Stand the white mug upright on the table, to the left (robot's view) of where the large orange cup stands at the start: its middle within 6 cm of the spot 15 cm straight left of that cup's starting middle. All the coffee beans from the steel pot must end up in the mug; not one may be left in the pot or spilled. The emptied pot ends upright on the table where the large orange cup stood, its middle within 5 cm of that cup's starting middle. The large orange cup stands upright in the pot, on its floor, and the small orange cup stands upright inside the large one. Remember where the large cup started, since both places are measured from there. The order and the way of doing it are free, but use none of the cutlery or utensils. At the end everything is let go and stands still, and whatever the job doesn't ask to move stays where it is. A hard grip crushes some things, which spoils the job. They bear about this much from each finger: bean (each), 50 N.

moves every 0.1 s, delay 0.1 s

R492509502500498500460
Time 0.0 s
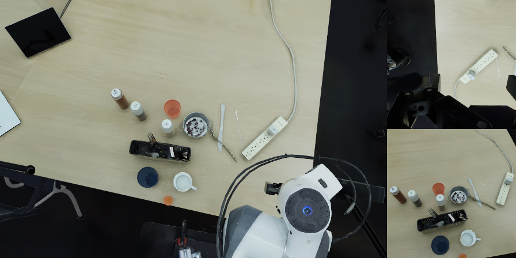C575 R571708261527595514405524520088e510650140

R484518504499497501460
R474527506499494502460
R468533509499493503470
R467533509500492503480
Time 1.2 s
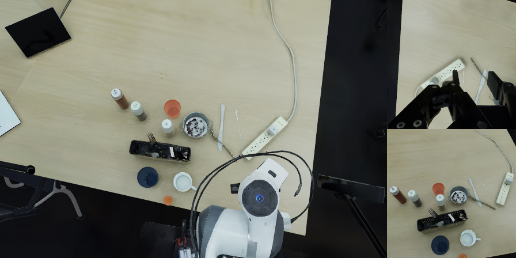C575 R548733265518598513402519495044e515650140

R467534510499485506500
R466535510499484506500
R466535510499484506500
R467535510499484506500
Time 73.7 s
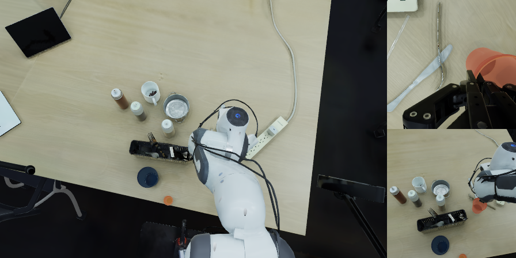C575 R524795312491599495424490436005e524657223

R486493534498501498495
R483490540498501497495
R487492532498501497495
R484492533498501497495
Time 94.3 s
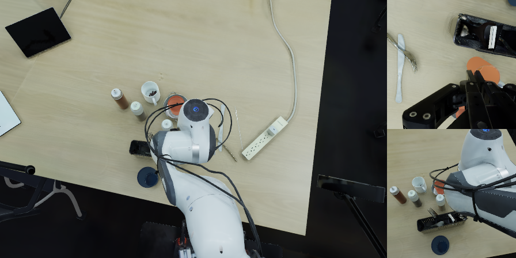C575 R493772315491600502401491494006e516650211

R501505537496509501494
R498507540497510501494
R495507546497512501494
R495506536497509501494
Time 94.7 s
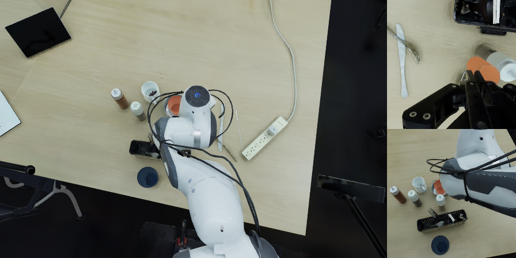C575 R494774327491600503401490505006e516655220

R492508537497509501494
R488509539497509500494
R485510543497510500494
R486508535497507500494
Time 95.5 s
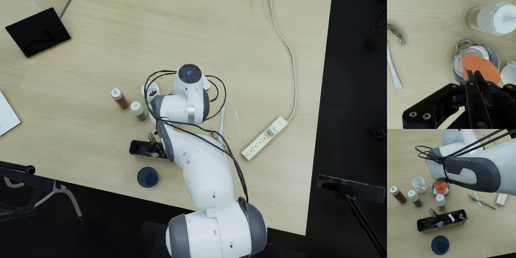C575 R488781347491600504403490524006e513669236

R488505524498505500494
R490505519498504500494
R491504514497504500494
R492503511497504501494
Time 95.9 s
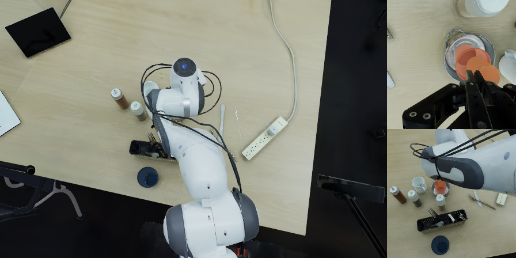C575 R485784354491600504405490530006e511675241

R493503509498503501494
R494502508498503501494
R494502507498502501494
R494502507498502501494
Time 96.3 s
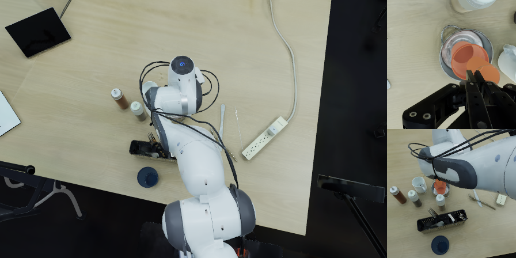C575 R483786357491600504406490533006e510679243

R495501506498502501494
R496499503
R497497501
R498496500
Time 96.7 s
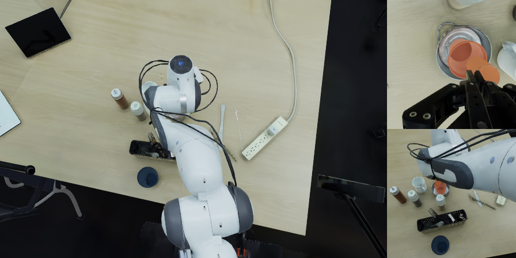C575 R482787359491599505407490535006e509681245

R498495499
R498496499
R498496499
R498498500
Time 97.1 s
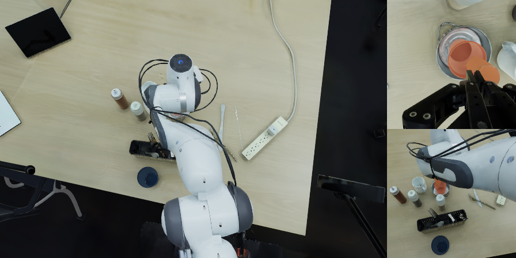C575 R482787359491600504407491535006e509681245

R498500500
R498501500
R498501499
R498500499
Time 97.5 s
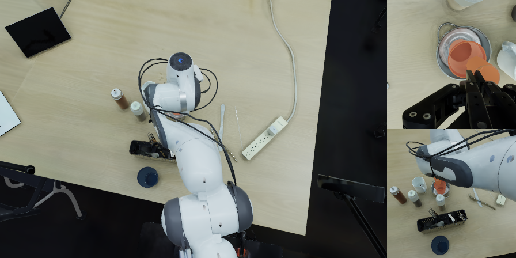C575 R482786359491600503407491535006e509682245

R498499499
hold
hold
hold
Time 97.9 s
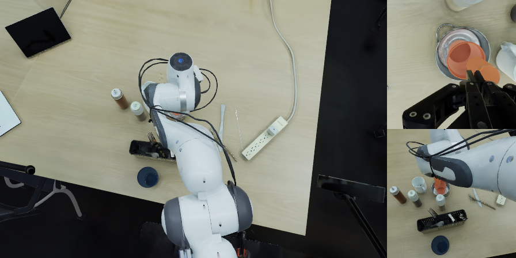C575 R482786359491600503407490535006e509682245

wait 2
R501508499
R502517499500499499494
R503525499
R503531500
R503532502
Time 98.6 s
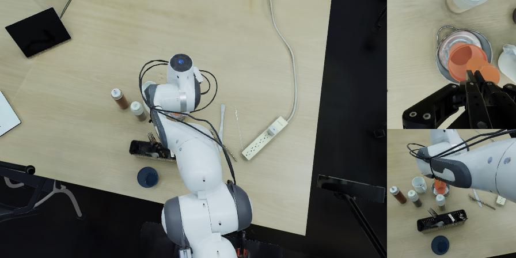C575 R482790358491600502407491536006e509683246

R503532503
R503529503
R502527504
R502524504
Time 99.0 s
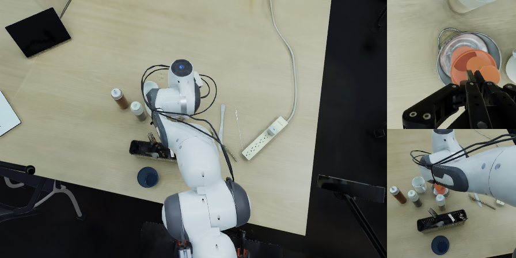C575 R482798357491600501407491536006e509687248

R502522504
R502520505
R502518505
R501513505
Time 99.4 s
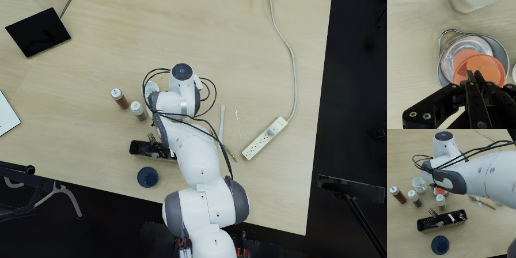C575 R482805357491600501407491536006e508690249

R501511506
R501511506
R501510506
R501512506
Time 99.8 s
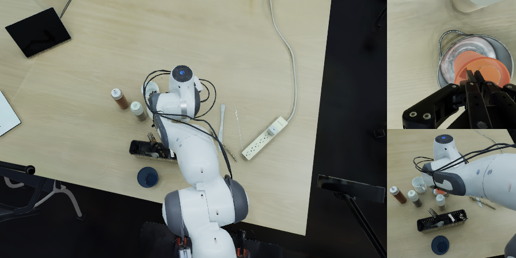C575 R482807357491600501407491536006e508691250

R501513506
R502512506
R502509506
R501506506
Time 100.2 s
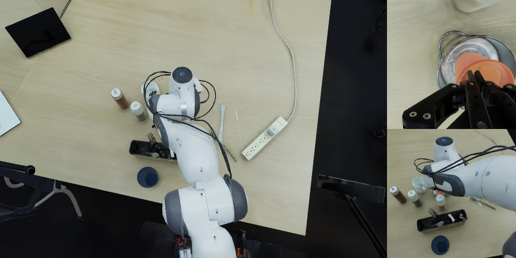C575 R482810357491600501407491536006e508692250

R501503506
R501503506
R501503505
R501503503
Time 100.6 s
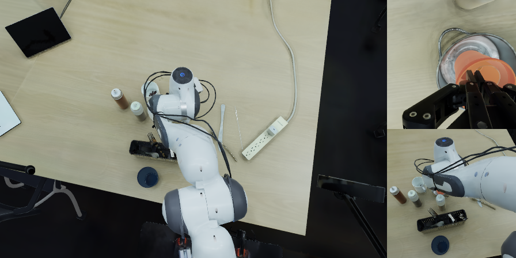C575 R482810358491600502407491535006e508693250

R500502502
hold
hold
hold
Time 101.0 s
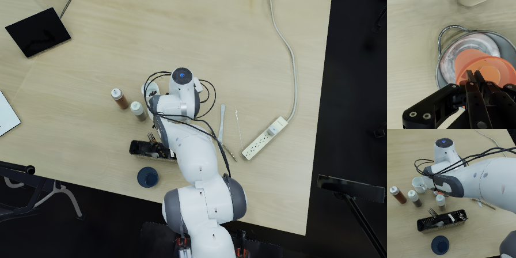C575 R483811359491600503407491535006e508694251

hold
R501499499500501499514
R501499499500501499505
hold
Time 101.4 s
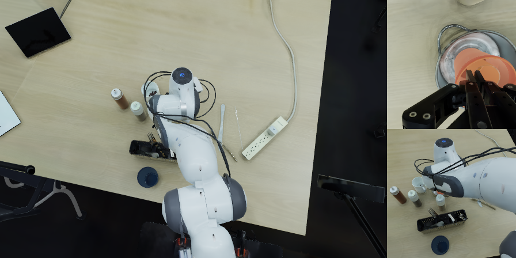C575 R483811359492600503407491535012e508694251

R500499499500501500495
R500494498
R501489498
R501484498
R502479497
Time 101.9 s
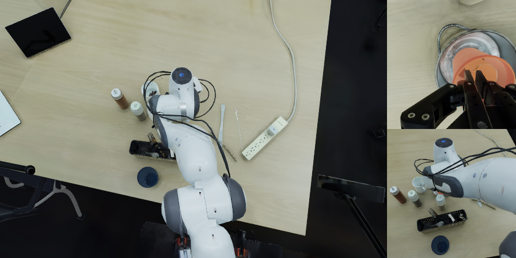C575 R483811359492600503407491534011e507694251

R502476496
R503474493
R503473490
R504471488497501499500
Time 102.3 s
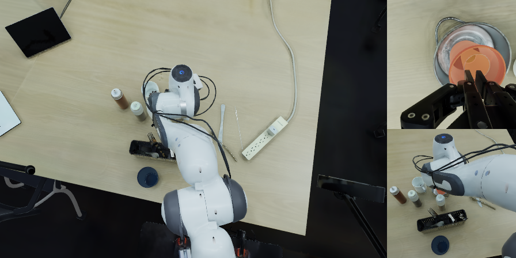C575 R483805361492599506407490534011e508691250

R505459484496501500500
R507448482496501500500
R509436473497501500500
R511429465497501500500
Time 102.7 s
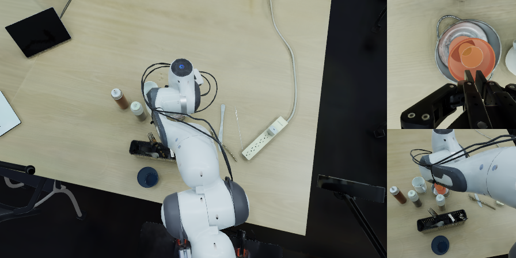C575 R483795361492600506407491534011e508686247

R511435459497501500500
R511444456496501500500
R509466461496501500500
R507483468496501500500
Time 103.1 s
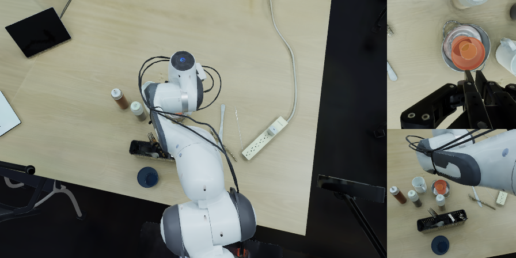C575 R486774356493600506407491534011e509674240

R505496476496501501500
R503502481497501501500
R503502484497501501500
R502499486
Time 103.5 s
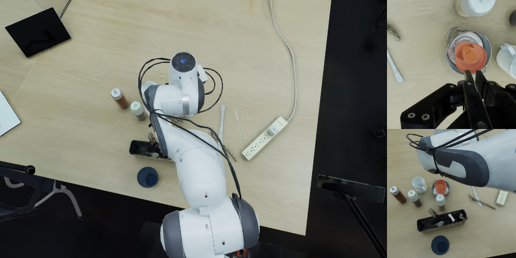C575 R486774353493600505407492535011e510671237

R502497489
R501495492
R500496495
R498498497
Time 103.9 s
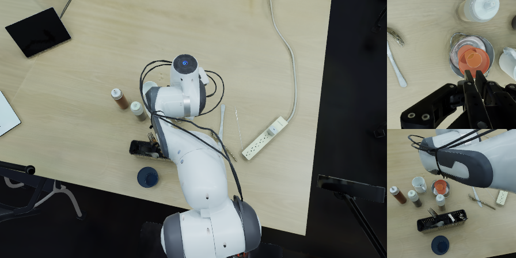C575 R487774350492600503407492536011e510669236

R498500499
R498501500
R499502501
R500501502
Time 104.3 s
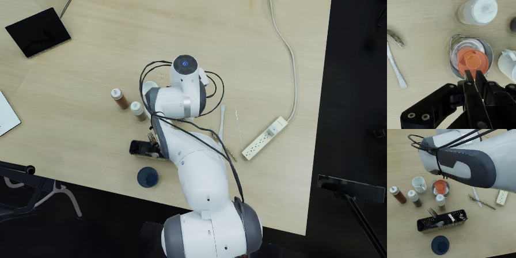C575 R487773349492600503407491535011e511668235

R501501502
R500501502
R500501502
R500501502
R500501502
R500501502
R500501502
R500501502
R500501502
R500501502
R500501502
R500501502500499500540
R500500502500499500540
R500500502500499500540
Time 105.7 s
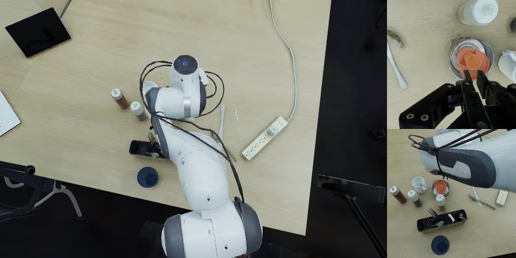C575 R487773349492600503407491536020e511668235

R500500502500499500540
R500500501500499500540
R500500501500499500540
R500500500500499500534
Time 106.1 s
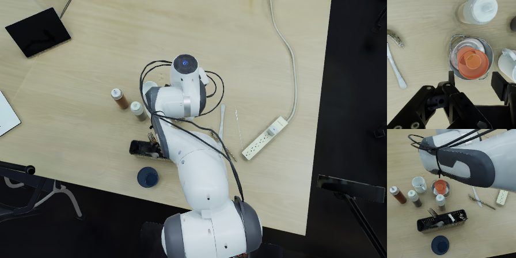C575 R487773350492600503407491536059e511669236

R500500500500499500525
R500500500500500500515
R501500500500500500505
hold
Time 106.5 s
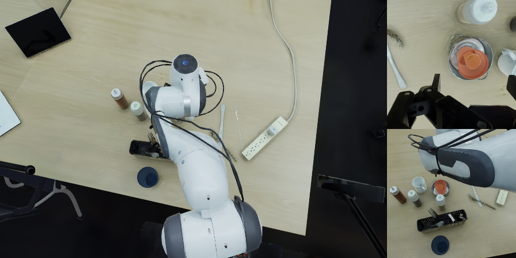C575 R487773350492600503407491535088e511669236

hold
hold
hold
hold
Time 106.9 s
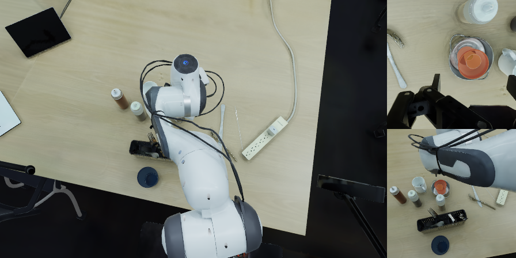C575 R487773350492600503407491535088e511669236

hold
hold
hold
hold
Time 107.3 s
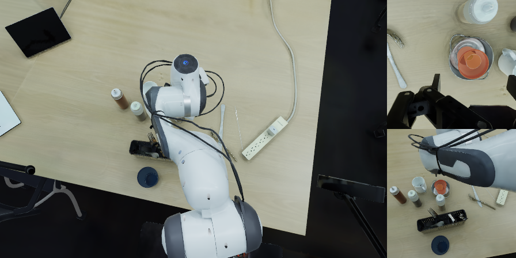C575 R487773350492600503407491535088e511669236

hold
hold
hold
hold
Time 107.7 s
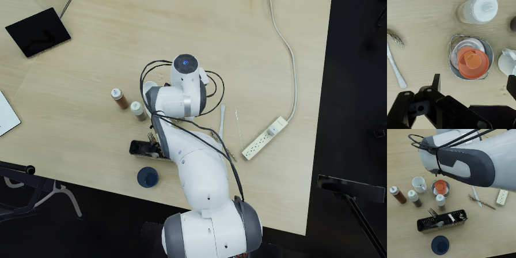C575 R487773350492600503407491535088e511669236

done
